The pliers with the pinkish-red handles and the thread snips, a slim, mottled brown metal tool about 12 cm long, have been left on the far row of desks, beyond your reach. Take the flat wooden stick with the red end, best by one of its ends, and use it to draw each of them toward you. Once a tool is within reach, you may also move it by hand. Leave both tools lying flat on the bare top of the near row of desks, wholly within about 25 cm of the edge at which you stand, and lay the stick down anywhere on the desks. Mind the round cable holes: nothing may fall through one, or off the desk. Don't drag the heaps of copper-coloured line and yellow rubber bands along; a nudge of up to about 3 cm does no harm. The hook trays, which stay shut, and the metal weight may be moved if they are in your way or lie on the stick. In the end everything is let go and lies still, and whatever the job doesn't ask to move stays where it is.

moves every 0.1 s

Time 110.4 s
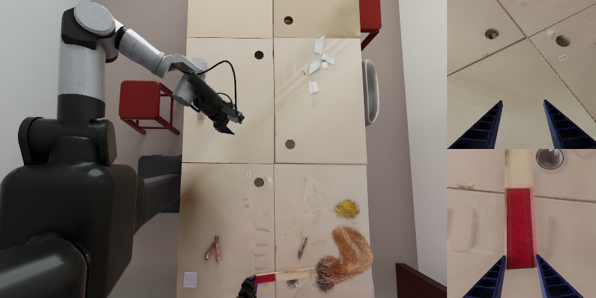C585 R541717111552585506512500401041e453616101 L518685289562568462448500415055e421604336

R501499495
R501499498
hold
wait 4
R499511501500500501490
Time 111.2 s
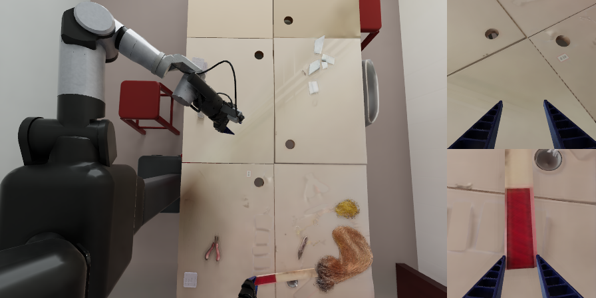C585 R542717110553585506512499401041e454617101 L518685289562568462448500415055e421604336

R498523503500499503490
R497529508500500503490
R497527506500501502490
R497516513
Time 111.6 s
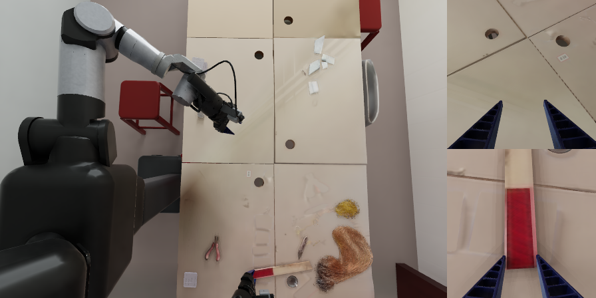C585 R541727112550586506512500401041e456623106 L518685289562568462448500415055e421604336

R497506519
R501501529
R504500534
R509500538501500501490
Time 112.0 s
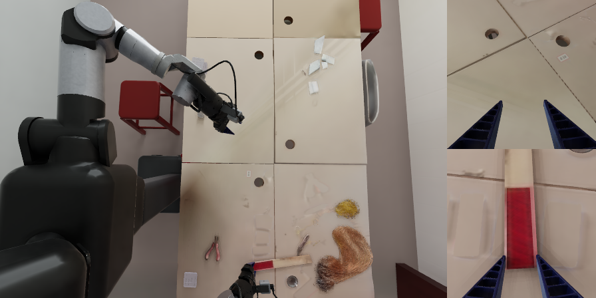C585 R542727122550586505511500401041e458624108 L518685289562568462448500415055e421604336

R512501538
R512500534
R509500532
R507500534
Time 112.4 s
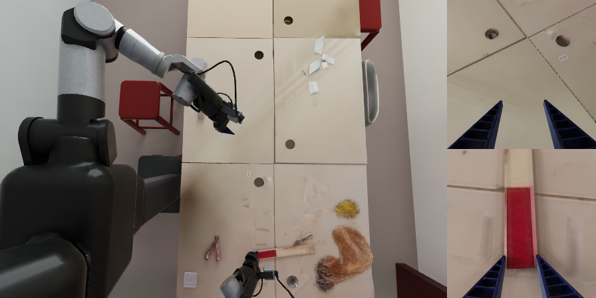C585 R547727135550587505511500401041e463626114 L518685289562568462448500415055e421604336

R506500533
R502500534
R498500536
R497501531
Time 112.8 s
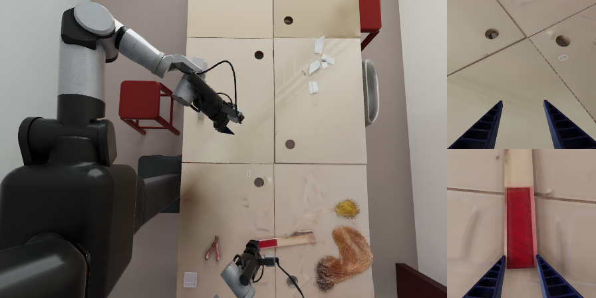C585 R547727149550587506511500401041e466628119 L518685289562568462448500415055e421604336

R498500531
R498500533499498501490
R498500530500497501490
R498500527500498500490
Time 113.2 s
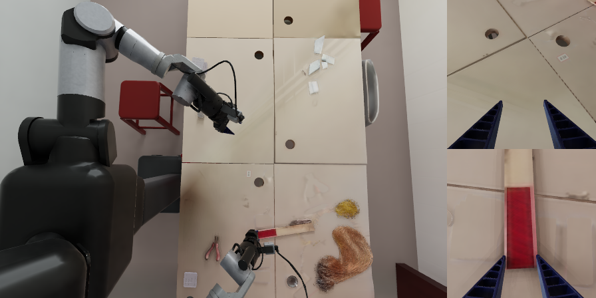C585 R547727159549587506513500401041e469630124 L518685289562568462448500415055e421604336

R498500531500498500490
R498500530501497500490
R499499526500497500490
R498500530499496501490
